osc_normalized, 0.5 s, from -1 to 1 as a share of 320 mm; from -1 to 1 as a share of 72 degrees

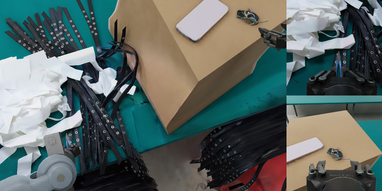R 706 -352 438, 80 17 -58, 20 -98 -1, 63. L 478 256 88, 48 13 -87, 27 -96 0, 15. Camera 180 3 1125, 43 0 -90, -1 -100 0

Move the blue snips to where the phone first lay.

[0.000, 0.000, 0.000, 0.000, 0.000, 0.000, -0.25, 0.117, -0.319, 0.038, 0.000, -0.006, 0.009, 0.79]
